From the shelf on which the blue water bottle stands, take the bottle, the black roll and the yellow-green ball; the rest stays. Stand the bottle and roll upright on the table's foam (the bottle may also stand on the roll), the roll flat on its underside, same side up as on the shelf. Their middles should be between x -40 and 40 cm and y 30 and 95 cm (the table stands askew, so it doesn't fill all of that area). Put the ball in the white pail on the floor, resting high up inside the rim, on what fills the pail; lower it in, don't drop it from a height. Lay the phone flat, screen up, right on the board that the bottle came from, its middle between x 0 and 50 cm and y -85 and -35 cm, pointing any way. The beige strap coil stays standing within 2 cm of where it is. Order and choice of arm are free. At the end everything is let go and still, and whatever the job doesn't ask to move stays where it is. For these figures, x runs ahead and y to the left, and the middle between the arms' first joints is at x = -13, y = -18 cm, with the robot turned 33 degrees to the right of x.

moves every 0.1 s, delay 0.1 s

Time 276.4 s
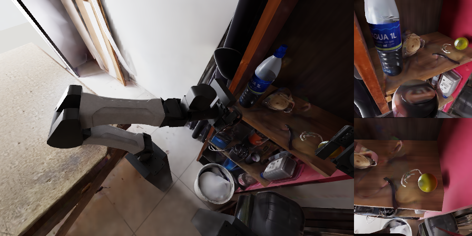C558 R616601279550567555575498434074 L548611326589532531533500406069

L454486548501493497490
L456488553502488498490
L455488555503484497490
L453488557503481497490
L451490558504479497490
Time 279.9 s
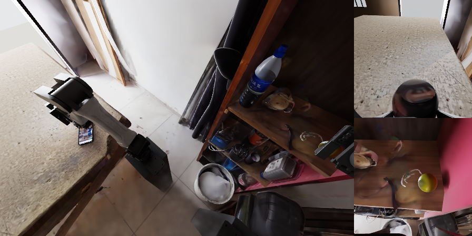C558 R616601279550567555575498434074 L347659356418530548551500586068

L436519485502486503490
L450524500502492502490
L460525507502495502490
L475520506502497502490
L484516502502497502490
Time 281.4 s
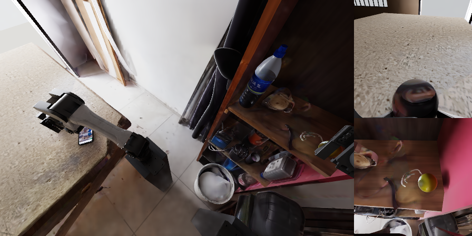C558 R616601279550567555575498434074 L323675353411527536538500593068

hold
hold
hold
L500500501500501500514
L500500501500501501507
L501500501500501501505
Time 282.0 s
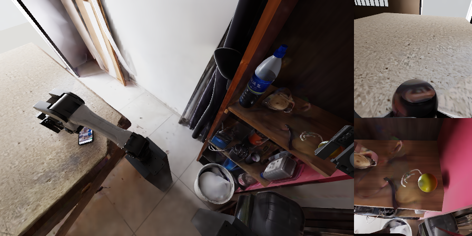C558 R616601279550567555575498434074 L323674353411527536537500593071

hold
hold
L502502500
L515494495
L529487490
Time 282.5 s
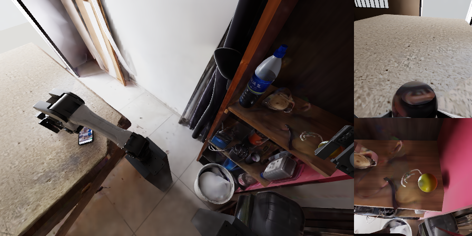C558 R616601279550567555575498434074 L323673353410525536537500593074

L550478494500503498500
L557458502501506501500
L559441517503510505500
L564438531503514506500
L570446537503517504500
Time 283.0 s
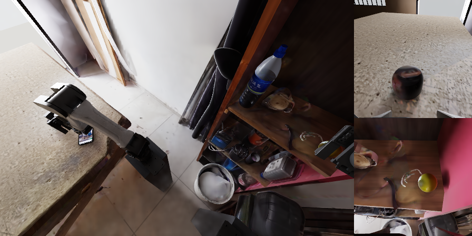C558 R616601279550567555575498434074 L343666351412528539541500591074

L574453535502518503500
L574456531502518503500
L574455530502518503500
L576456528503519503500
L578459525502520502500
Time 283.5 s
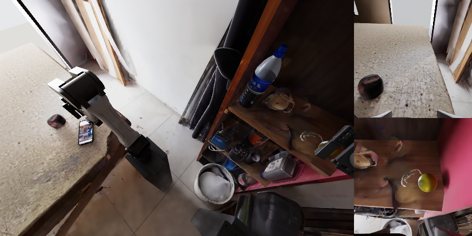C558 R616601279550567555575498434074 L368650364422524557559499581074

L580463520502521501500
L581465518502521501500
L582466516503522502500
L583468514503523502500
L584472511502524501500
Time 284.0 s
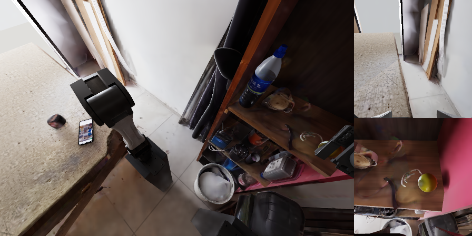C558 R616601279550567555575498434074 L403632376443520579581499559074

L584473509502525501500
L583473508503525501500
L582475507503525501500
L582477506502524500500
L580476506502524500500
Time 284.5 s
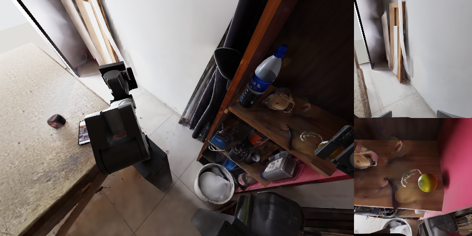C558 R616601279550567555575498434074 L437620382474517595596499527074

L578468506504523501500
L574457507506521501500
L572451501507520500500
L570451496507520500500
L568451487506520499500
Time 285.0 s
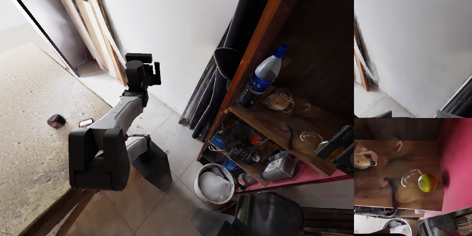C558 R616601279550567555575498434074 L472610385511518598599499489074

L567451481506519499500
L564449472506519498500
L561447466506518497500
L556447460505517497500
L553447456505516497500
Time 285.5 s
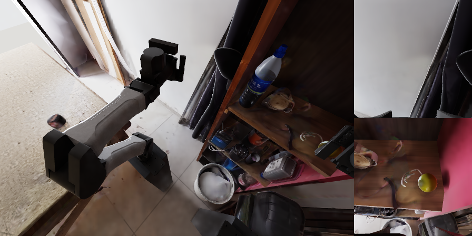C558 R616601279550567555575498434074 L503595375542516589590500457074

R505504504502506498500 L549448453505515496500
R510509508503512495500 L546448452504514496500
R514517509503519495500 L545451453504511496500
R513529506501523497500 L547454455504509495500
R516533504501526497500 L549465457503502496500
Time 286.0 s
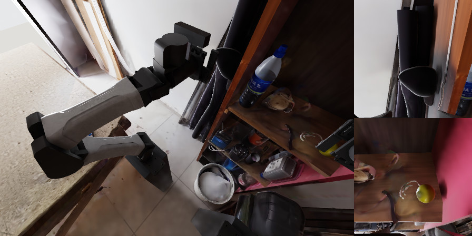C558 R619598284560558555569498428074 L530575354567510574574501433074

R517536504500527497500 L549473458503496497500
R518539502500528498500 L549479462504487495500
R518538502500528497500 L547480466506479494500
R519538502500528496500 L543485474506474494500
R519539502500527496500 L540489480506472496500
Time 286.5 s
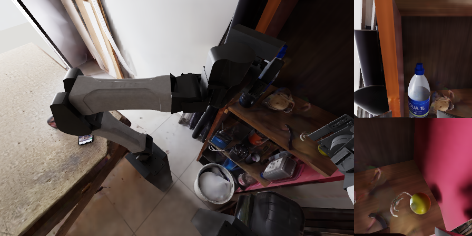C558 R626604291578548540545500411074 L561566332570500572572500430074

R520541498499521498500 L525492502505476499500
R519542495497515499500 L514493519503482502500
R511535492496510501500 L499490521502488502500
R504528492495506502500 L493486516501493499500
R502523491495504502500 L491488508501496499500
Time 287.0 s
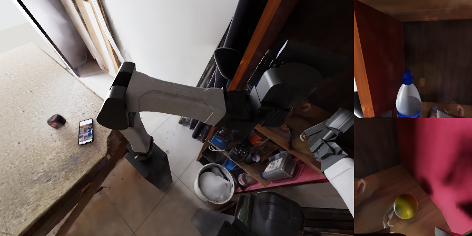C558 R632611294587542526528501404074 L575566331554495584584503446074

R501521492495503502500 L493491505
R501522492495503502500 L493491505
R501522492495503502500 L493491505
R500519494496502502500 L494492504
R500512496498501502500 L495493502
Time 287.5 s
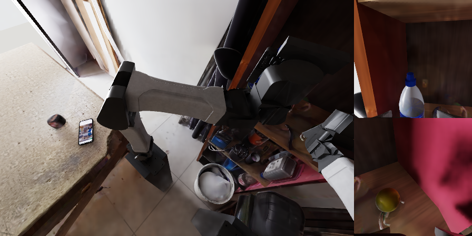C558 R632615293587544523526499403074 L574565332552495585585503448074

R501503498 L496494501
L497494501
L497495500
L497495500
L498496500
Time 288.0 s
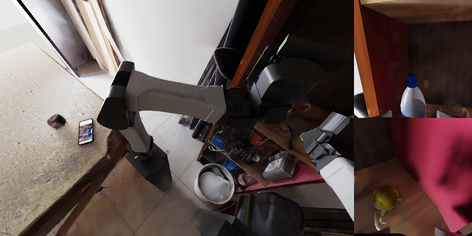C558 R633617292587545521525498403074 L573564332552494585586504449074

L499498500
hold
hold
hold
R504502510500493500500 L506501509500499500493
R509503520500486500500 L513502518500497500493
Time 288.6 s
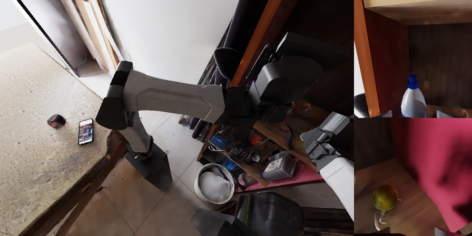C558 R633617292587544522525499403074 L573563333551494586586502449071

R512507527498480500500 L519503526500496500486
R512512530495476501500 L527512526500496502489
R511510533495474501500 L530519524499498504500
R512505536497473500500 L530519521499500504500
R514498536499477498500 L527516520499502503500
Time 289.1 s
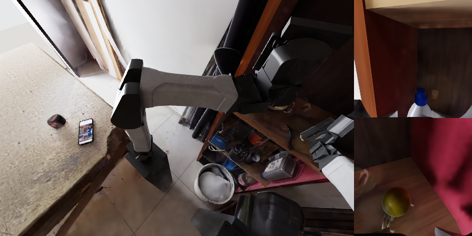C558 R638622300580547538544500410074 L576560344543492590590500457055

R516495534501482497500 L525514520500503503500
R517497529500488497500 L525515520500504503500
R519500526500492498500 L527517520499504504500
R521500523500495498500 L525518518499505504500
R522499522501496497500 L522519517499505504500
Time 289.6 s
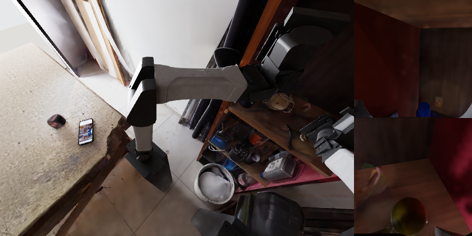C558 R644626308573548549556500417074 L580559354541492591591500459054

R516494517502497497500 L519518510499505504500
R509491512501497497500 L517518504499504504500
R505488509501497497500 L516519500498504504500
R505487509501498496500 L515520499498503504500
R505488508501498497500 L515520500498503504500
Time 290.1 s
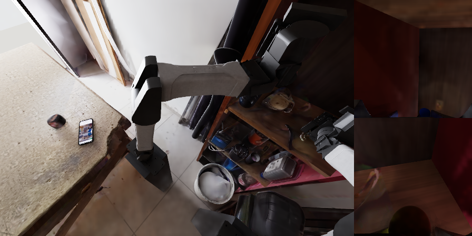C558 R648629311572548550557500418074 L582559358543492590590500457054

R505488508501498497500 L514520500499503504500
R504490507501498497500 L511518500499502504500
R502496504 L507512500499502502500
L503506500
L501503499
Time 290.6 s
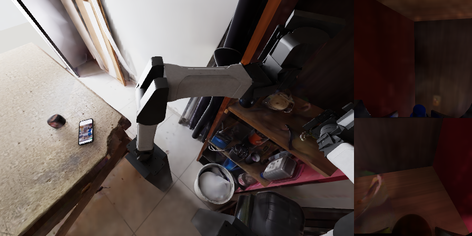C558 R649626313573545552558499419074 L585564358545494589589502455054

L500503500
L499503500
R500498501 L499503500
L499503500
L499503500
L499503500
L499503500
L499503500
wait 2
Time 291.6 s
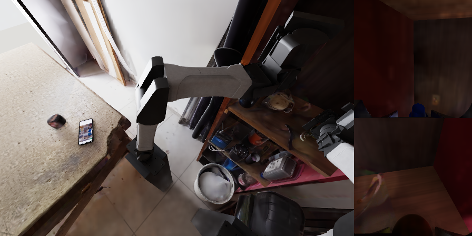C558 R650626313572545552559499419074 L586564358545494589589502455054

hold
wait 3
L499498500
R500500500500500500460 L499498500500499500460
R500500500500500500460 L499498500500499500460
R500500500500500500460 L499498500500499500462
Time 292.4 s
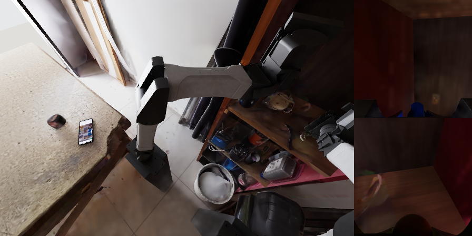C558 R649626313572545552559499419056 L586565358545495589589502455033

R500500500500500500460 L500498500500500500474
R500500500500501500460 L500498500500500500474
R500500500500501500460 L500498500500500500474
R491491492 L499486498502500499490
R483482483 L499475496504500498490
R467481467 L497463493505500497490
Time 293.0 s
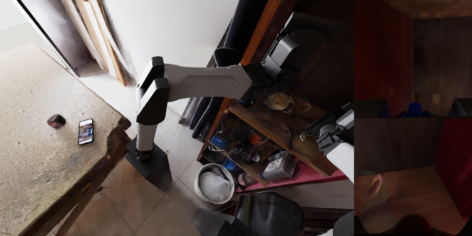C558 R649626313572546552559499419053 L586565358545495589589502455027

R454482453 L496451490506500496490
R447487448 L484451476506500494490
R446493447 L473455459505500492490
R446499446 L458464445504501493490
R447501445 L444467442502501493490
